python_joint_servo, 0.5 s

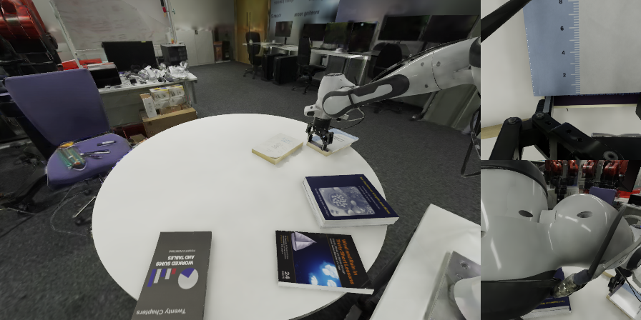R joints -64 70 50 -78 -57 123 -82, 631 -351 24, 1 -1 -100, -98 20 -1, 87. Camera 228 464 562, 63 -50 -60, -64 -77 -3
arm.servo_j([-1.115, 1.221, 0.865, -1.358, -0.994, 2.146, -1.433])
arm.gripper.move(0.087)

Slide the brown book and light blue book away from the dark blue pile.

arm.servo_j([-1.104, 1.246, 0.863, -1.297, -0.981, 2.119, -1.439])
